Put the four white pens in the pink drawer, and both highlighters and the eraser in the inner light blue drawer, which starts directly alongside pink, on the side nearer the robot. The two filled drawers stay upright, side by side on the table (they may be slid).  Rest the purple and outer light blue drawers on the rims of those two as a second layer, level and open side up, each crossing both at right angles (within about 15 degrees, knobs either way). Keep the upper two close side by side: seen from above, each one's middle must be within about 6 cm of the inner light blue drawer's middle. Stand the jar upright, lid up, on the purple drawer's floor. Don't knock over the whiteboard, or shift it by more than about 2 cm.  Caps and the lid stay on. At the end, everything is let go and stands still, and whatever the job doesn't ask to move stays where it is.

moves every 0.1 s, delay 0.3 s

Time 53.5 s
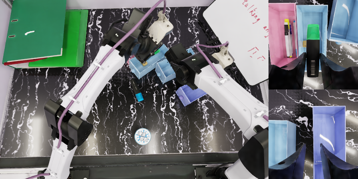C574 R565666312565567535547501412027 L514661333549580536558501419027

L507513512505499497490
L505532509503499498490
L502547503501499499490
L500544500500499500490
L500530500501499499490
L503506506504499497514
L505497508505499497507
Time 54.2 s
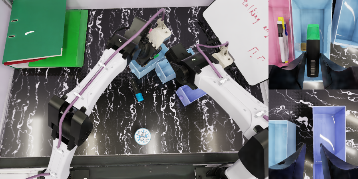C574 R565666312565567535547501412027 L514674333548581533558499419027

L503494505504499497506
L502496503503499498500
L501497502
L500496501
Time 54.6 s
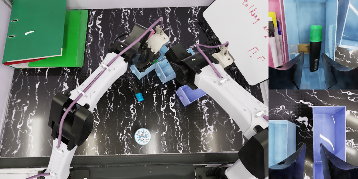C574 R565666312565567535547501412027 L514679333548581534558499419034

L500495500
L496487496499499501500
L493479492496499503500
L495463498498495501500
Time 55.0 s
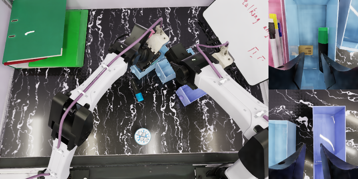C574 R565666312565567535547501412027 L514680333548580535558500419033

L497448505501492500500
L493452503502481499500
L487461496500471500500
L479480477496458501516
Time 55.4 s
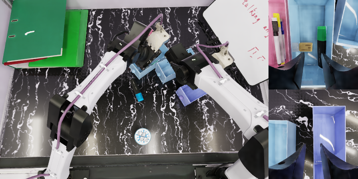C574 R565666312565567535547501412027 L514673333548580535560499420033

L476491463494448501516
L475504454493441501513
L476507455495436500500
L477515461498435499500
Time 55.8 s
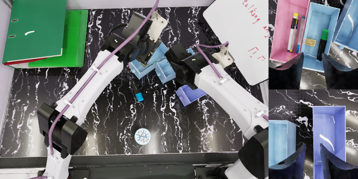C574 R565666312565567535547501412027 L511660332538579548579500438042

L475524462498435499500
L477523475499451500500
L480516487500468502500
L483508497501482503500
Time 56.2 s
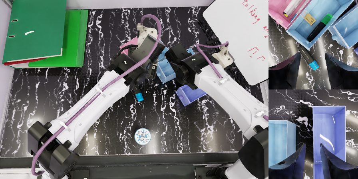C574 R565666312565567535547501412027 L508660317511581557599496487049

L485505500501490504500
L487505499500494505500
L487505498499496506500
L490504499499497506500
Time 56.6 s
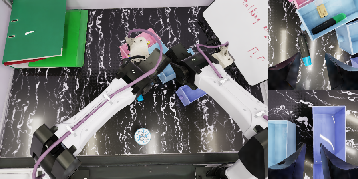C574 R565666312565567535547501412027 L506664312496582558598493517049

L492503499499499505500
L496502500
L500502501
L502502502
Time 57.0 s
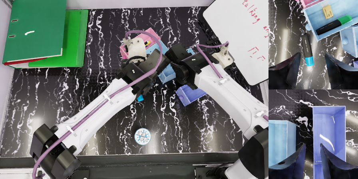C574 R565666312565567535547501412027 L504664312491581557597496522049

L503501502
L503501502
L502502502
L501505501
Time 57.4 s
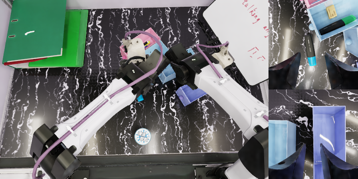C574 R565666312565567535547501412027 L502664311489581557597498523049

L501506500
L501505500
L500504500
hold
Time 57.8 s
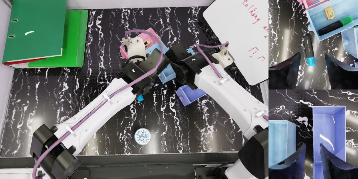C574 R565666312565567535547501412027 L503664312489581558597497523049

hold
hold
hold
hold
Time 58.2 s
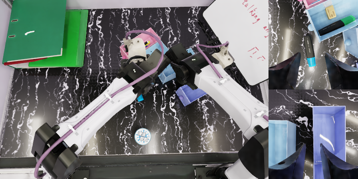C574 R565666312565567535547501412027 L503665312489581557598498522049

hold
hold
hold
hold
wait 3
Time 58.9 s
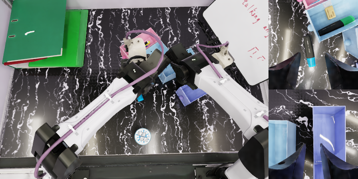C574 R565666312565567535547501412027 L503665312489581557598498522049

hold
hold
hold
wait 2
R508501499495498506500 L501499499
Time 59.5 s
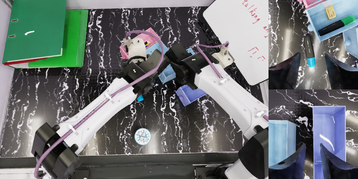C574 R565666312565567535547501412027 L503665312489581557598498522049

R517503497491497512500
R525498498491498514500 L499506496500494499500
R529494500494500514500 L497514492500489498500
R514495502496499510500 L500524487500486498500
R502501501497497507500 L504530483500485498500
R493505501497496504500 L505536486501488499500
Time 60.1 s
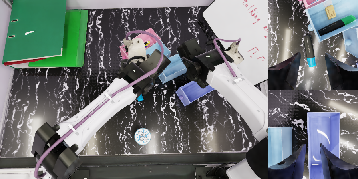C574 R572665312560574530545500411027 L503666312488582557597498523049

R492505502498496503500 L503545491502491501500
R494504502499497502500 L498547497501494503500
R494504502 L496544501501495503500
R495504502 L498530503502496502500
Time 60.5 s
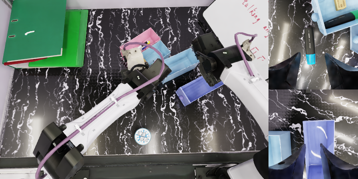C574 R575664311556578528545500411027 L503674306485584553595497532049

R496503502 L499520504503497502500
R497503501 L500511504503497502500
R498503500 L499508504503497502500
R499503500 L497508502502497503500
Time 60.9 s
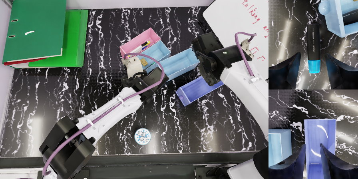C574 R575664312554579529546501411027 L502686304482585550594500534049

R499503499 L497507502502497503500
R499503499 L496507501502498503500
R500502499 L496507501502498503500
R501502499 L496506500501498503460
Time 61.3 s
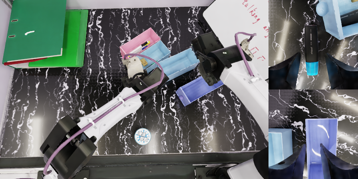C574 R574664312554579530547501412027 L503687305483584551594498535049

R501502499 L498504500501498503460
R501502499 L500501500501499502462
R501502499 L500500500500500501474
R501502499 L500500500499500500474
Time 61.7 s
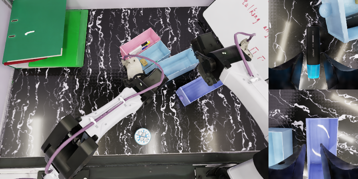C574 R574664312553579530547501412027 L502688305480583552593499536033

R501502499 L500500500499500500474
R501502499 L496492495497501502490
L492483491495503505490
L496458494496509503490
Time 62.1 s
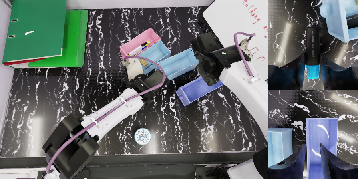C574 R574664312553579530547501412027 L502688305479582553593500537027

L502434499499516501490
L507416502503529497490
L507404502506540494490
L506413504507551493490
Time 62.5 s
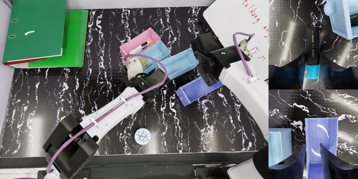C574 R574665312554579529547501412027 L500686304476583550594506535027

L507432508508559495490
L510463518507562497490
L517484525507563498490
L527496535507561497490
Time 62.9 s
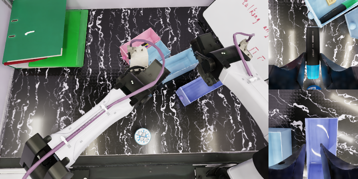C574 R574665312554579529547501412027 L502662305497581558600501503027

L533500542507558495490
L540505551507551494490
L543503556508544491490
L539496550509535490490
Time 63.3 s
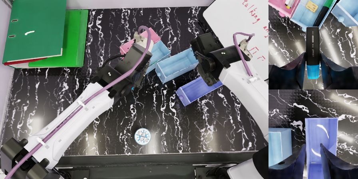C574 R574665312554579529547501412027 L503660313527582551587502451027

L534491540508527490490
L525488525506520492490
L519486516505515493490
L513486507504511494490
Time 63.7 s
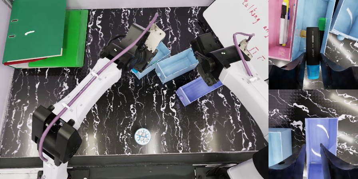C574 R574665312554579529547501412027 L510667329543580543570500429027

L508485503503508494490
L506484502503507494490
L507484503503506494490
L506484503503506494490
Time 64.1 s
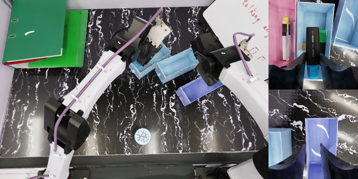C574 R574665312554579529547500412027 L514668334548578540563501423027

L506484503503506494490
L506485503503506494490
L506486503503504495490
L506487502503503496490
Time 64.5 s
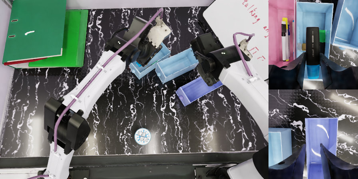C574 R574665312554579529547500412027 L515668334549578539562501422027

L505488502503502497490
L503491502502501498490
L502492501
L500494501
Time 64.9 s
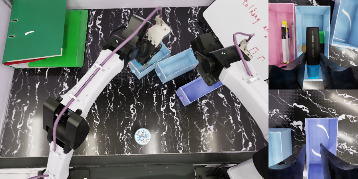C574 R574665312554579529547500412027 L516666334553576538559499419027

L500496500
L499498499
L499498499
L499498500
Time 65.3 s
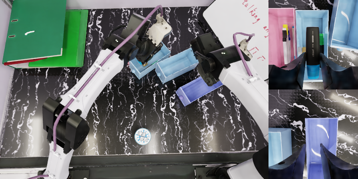C574 R574665312554579529547500412027 L516665335554575538558499419027

L499498499
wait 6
L499502500
L499503500
L499503500
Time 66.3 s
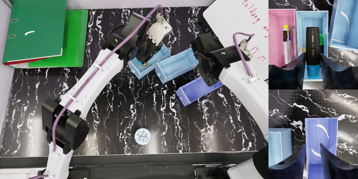C574 R574665312554579529547500412027 L516664335555574539558500419027

L499503500
L502509502501499500490
L505514505503498499490
L504529503502498499490
L501540502501498500490
L501537500500499500490
L502528501
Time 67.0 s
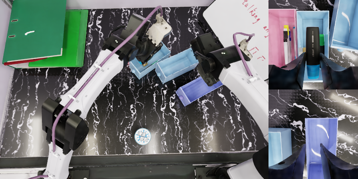C574 R574665312554579529547500412027 L516666335554574539559500419027

L504515503502499499514
L504510503501499499506
L503506502501499499506
L503506501
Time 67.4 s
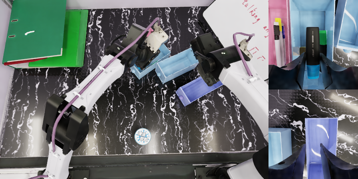C574 R574665312554579529547500412027 L515677334553575539559500419027

L503507500
L502508499
L501508499
L499499494497500502500
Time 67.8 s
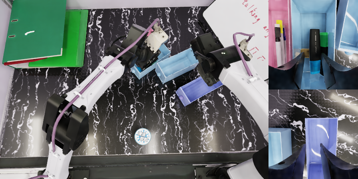C574 R574665312554579529547500412027 L515677335554574540559501419033

L496489490495500503500
L499471493497500502500
L504451499501500499500
L505447492503499497500
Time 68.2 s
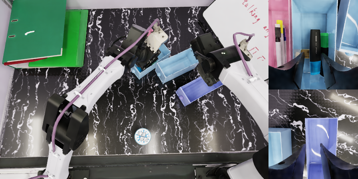C574 R574665312554579529547500412027 L515677334553575540560500420033

L503454481503499497500
L497469456501499499540
L495478440500499500540
L493487424500499500540
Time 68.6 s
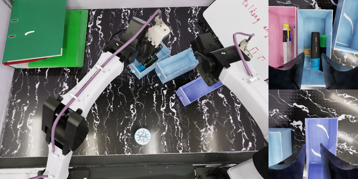C574 R574665312554579529547500412027 L516667335554573542561501421033

L494489419501498499513
L494493417502497498509
L494495418502496497500
R498495500503503496500 L493499420502495497500
